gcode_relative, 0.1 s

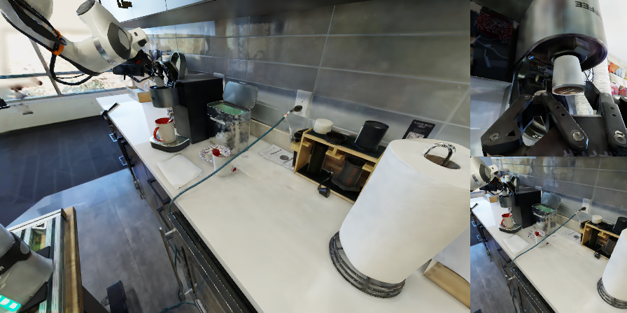R 591 456 347, 62 42 -66, -56 83 0, 50. Camera 303 -507 487, 53 65 -54, 78 -62 1

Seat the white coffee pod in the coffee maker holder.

G91 G1 X0.1 Y0.0 Z-4.1 A0.0 B0.0 C0.0 S9.9
